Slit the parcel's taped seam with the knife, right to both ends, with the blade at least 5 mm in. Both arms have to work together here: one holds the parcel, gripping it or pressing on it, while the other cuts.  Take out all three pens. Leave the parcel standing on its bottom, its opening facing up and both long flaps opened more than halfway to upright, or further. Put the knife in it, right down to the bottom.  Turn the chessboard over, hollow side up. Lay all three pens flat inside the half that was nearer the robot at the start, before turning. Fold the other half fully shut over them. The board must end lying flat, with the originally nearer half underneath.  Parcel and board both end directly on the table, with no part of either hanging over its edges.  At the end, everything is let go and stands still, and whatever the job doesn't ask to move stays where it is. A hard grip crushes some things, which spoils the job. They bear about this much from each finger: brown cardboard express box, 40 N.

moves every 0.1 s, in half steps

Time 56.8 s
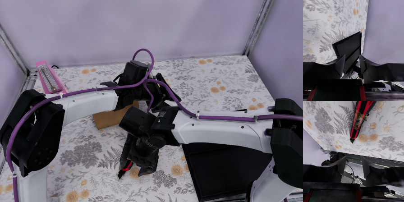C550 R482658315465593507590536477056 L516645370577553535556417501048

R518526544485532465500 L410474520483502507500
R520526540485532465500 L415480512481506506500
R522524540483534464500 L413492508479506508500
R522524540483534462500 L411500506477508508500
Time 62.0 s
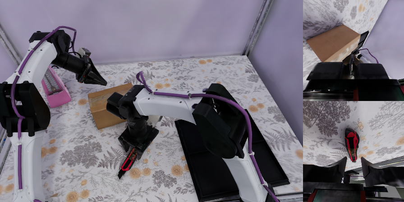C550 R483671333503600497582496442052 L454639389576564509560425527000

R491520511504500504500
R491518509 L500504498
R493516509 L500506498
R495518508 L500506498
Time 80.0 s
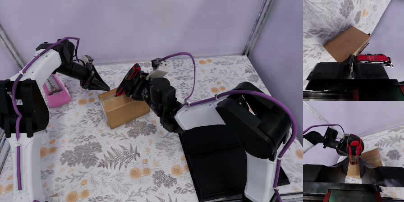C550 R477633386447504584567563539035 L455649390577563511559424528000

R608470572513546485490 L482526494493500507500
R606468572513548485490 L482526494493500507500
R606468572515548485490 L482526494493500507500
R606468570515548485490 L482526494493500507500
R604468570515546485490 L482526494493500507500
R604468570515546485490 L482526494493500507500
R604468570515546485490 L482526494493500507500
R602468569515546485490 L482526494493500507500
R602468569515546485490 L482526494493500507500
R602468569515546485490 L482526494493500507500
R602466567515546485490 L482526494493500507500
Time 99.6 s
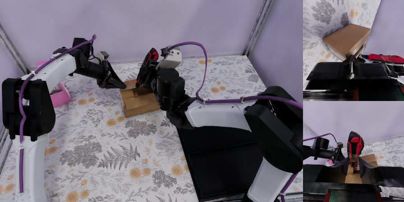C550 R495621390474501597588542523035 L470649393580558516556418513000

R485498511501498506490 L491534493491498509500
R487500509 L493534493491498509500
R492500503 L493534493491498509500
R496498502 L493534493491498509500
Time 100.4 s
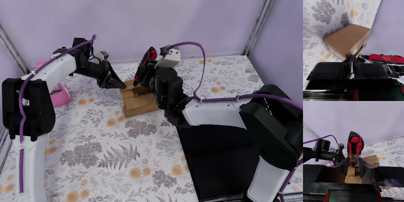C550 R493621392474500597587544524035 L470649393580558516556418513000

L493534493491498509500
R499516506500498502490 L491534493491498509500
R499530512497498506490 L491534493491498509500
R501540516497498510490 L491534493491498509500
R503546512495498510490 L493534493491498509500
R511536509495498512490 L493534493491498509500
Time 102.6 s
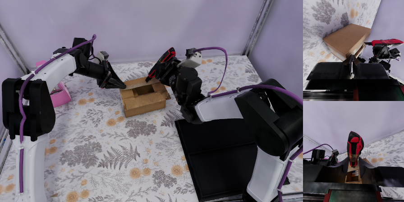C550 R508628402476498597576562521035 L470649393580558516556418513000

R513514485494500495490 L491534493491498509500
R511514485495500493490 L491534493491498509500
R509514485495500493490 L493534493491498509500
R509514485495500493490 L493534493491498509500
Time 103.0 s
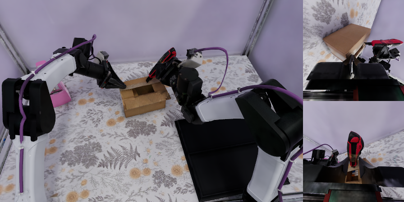C550 R509628401476498597576562520035 L470649393580558516556418513000

R509514487497500494490 L491534493491498509500
R505514492497500494490 L491534493491498509500
R502514496497500494490 L491534493491498509500
R500514500 L493534493491498509500
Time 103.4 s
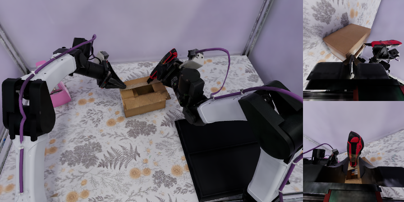C550 R510628400476498597576562520035 L470649393580558516556418513000

R500514500 L493534493491498509500
R500514500 L491534493491498509500
R500512500 L491534493491498509500
R500514500 L491534493491498509500
R500514500 L493534493491498509500
R502512500 L493534493491498509500
R502512500 L493534493491498509500
R500512500 L491534493491498509500
R491514491 L490534495491498509500
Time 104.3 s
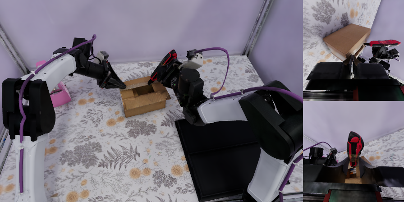C550 R510631400475503597579559519035 L470649393580558516556418513000

R481504484500500500490 L490534495491498509500
R464482481509500507490 L493534493491498509500
R456476480511500507490 L493534493491498509500
R445474481511500507490 L493534493491498509500
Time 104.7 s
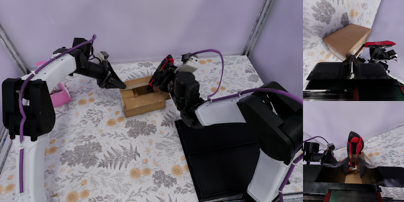C550 R507634397474506596582555518035 L470649393580558516556418513000

R443472485511500509490 L491534493491498509500
R445470491511504511490 L490534495491498509500
R442460497513504513490 L491534493491498509500
R459448510516504518490 L491534493491498509500
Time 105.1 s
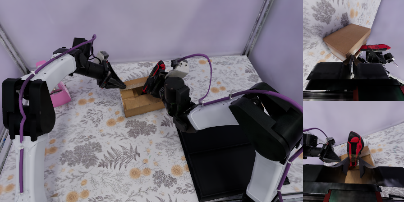C550 R500637393473509596584551518035 L470649393580558516556418513000

R476444522516504522490 L493534493491498509500
R500446526516504524490 L491534493491498509500
R511446529514504527490 L493534493491498509500
R523444532516504528490 L491534493491498509500
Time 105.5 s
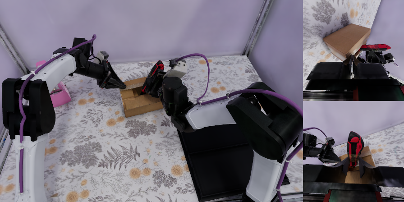C550 R501638395475510596585550517035 L470649393580558516556418513000

R528442529515502530490 L493534493491498509500
R524444522516500528490 L491534493491498509500
R519444516515498530490 L491534493491498509500
R521442514516498528490 L491534493491498509500
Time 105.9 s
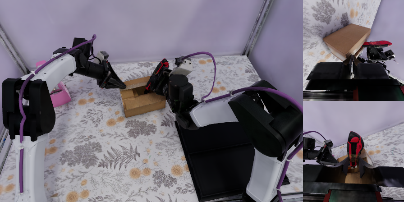C550 R504638397474509596583553518035 L470649393580558516556418513000

R519442514514500525490 L493534493491498509500
R523442514514504521490 L493534493491498509500
R527444516514506519490 L493534493491498509500
R529446515514506519490 L491534493491498509500
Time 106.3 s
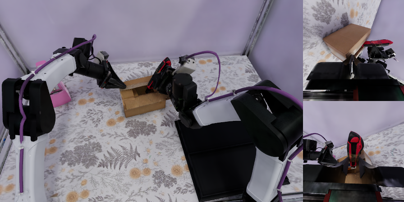C550 R506637398473508596581555518035 L470649393580558516556418513000

R527448514514504519490 L490534495491498509500
R529448515515506517490 L490534495491498509500
R529448515515508517490 L491534493491498509500
R527448514515510517490 L493534493491498509500
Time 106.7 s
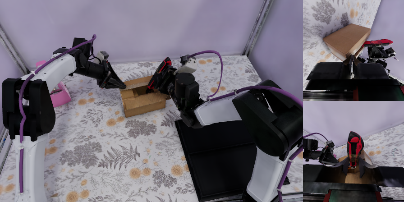C550 R506637398470508595580556521035 L470649393580558516556418513000

R527448514515512515490 L493534493491498509500
R527448514515512515490 L493534493491498509500
R527448514515512515490 L491534493491498509500
R527448514515512515490 L491534493491498509500
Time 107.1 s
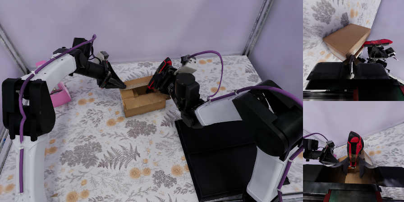C550 R506637398470508595580557520035 L470649393580558516556418513000

R527448514515512515490 L491534493491498509500
R525450516515510513490 L493534493491498509500
R521452516515510511490 L491534493491498509500
R509462511511506507490 L493534493491498509500
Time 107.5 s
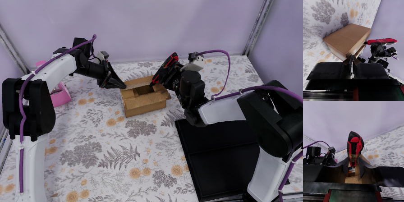C550 R512632400476501597578561518035 L471649393580558516556418513000

R486488499 L491534493491498509500
R475504492500492498490 L493534493491498509500
R471504491498490500490 L491532493491498509500
R473504492498490500490 L490532495493498509500
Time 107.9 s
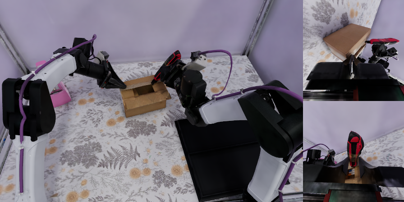C550 R513631401479500598578560517035 L471649393580558516556418513000

R474504494498490500490 L490532495493498509500
R476504494498492500490 L492532495493498509500
R480504496498492500490 L492532495493498509500
R484504497498494500490 L490534495493498509500
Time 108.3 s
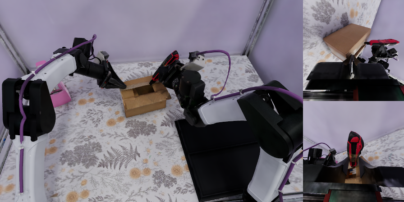C550 R511630400477499597578560519035 L471649393580558516556418513000

R492506501 L490532495491498509500
R500508502 L490534495491498509500
R502510502 L491532493491498509500
R504510502 L490532495493498509500
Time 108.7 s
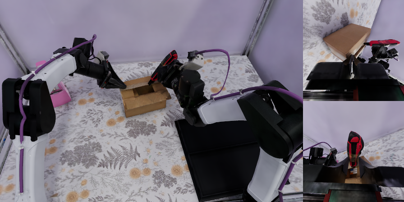C550 R510630400475500597577560520035 L471649393580558516556418513000

R504510502 L490532495493498509500
R504506502 L492532495493498509500
L492532495493498509500
L490532495493498509500
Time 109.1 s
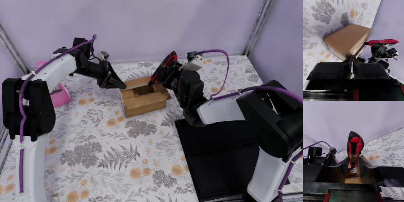C550 R510631400475501597578560519035 L471649393580558516556418513000

L490532495493498509500
L490532495493498509500
R512500503 L490532495493498509500
R522500506500500504490 L490532495493498509500
R529498509 L490532495493498509500
R539498512 L490532495493498509500
R541498510500500504490 L490532495491498509500
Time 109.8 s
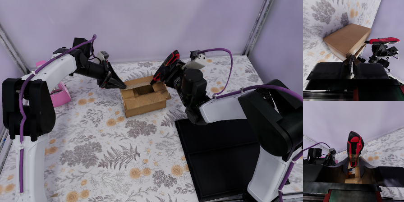C550 R513631402474501597577561520035 L471649393580558516556418513000

R541498508 L491532493491498509500
R546496506500502504490 L491532493493498509500
R550496506 L492532495493498509500
R556496507 L492532495493498509500
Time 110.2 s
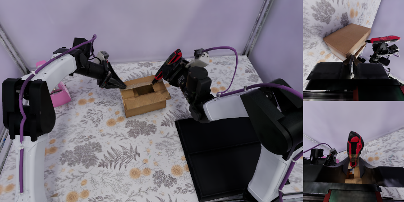C550 R515631403471501596574564522035 L471649393580558516556418513000

R562496508500508500490 L490532495493498509500
R554496505502508498490 L490532495493498509500
R546496500502506498490 L490532495493498509500
R542500500500506496490 L490532495493498509500
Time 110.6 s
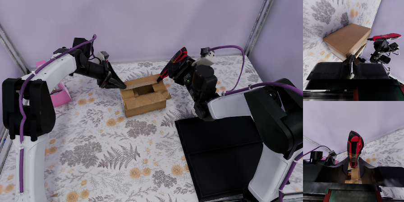C550 R520631405472500596573565521035 L471649393580558516556418513000

R540498500500504496490 L490534495491498509500
R540498498501504494490 L490532495491498509500
R538498497501504494490 L490532495493498509500
R536498497501504494490 L492532495493498509500
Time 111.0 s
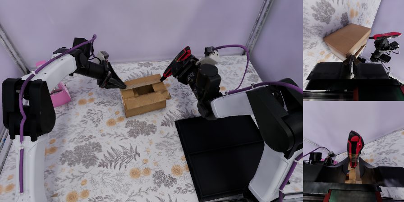C550 R523631406473500596573565520035 L471649393580558516556418513000

R533498495501504494490 L492532495493498509500
R529498495503504494490 L490532495493498509500
R529498495501506494490 L490532495493498509500
R529498495501506494490 L490532495493498509500
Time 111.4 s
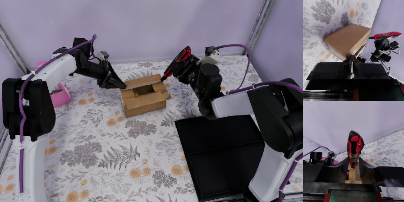C550 R524631406472500596573565521035 L471649393580558516556418513000

R529498495501506494490 L490532495493498509500
R529498495501506494490 L490532495493498509500
R527498494501506494490 L490532495493498509500
R524500498500508496490 L490532495491498509500
